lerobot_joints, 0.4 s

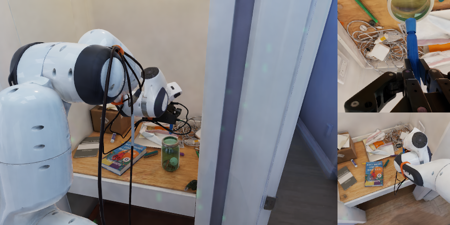R joints 18 11 -3 -123 -6 169 6, 683 178 291, 59 12 -80, -24 97 -3, 17. Camera -78 -345 761, 74 52 -43, 58 -82 0
{"j1.pos": 17.7, "j2.pos": 10.6, "j3.pos": -3.5, "j4.pos": -122.5, "j5.pos": -6.2, "j6.pos": 169.5, "j7.pos": 6.1, "grip.pos": 19}

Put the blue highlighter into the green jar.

{"j1.pos": 14.8, "j2.pos": 16.7, "j3.pos": -0.5, "j4.pos": -126.0, "j5.pos": -3.2, "j6.pos": 178.6, "j7.pos": 3.7, "grip.pos": 0}
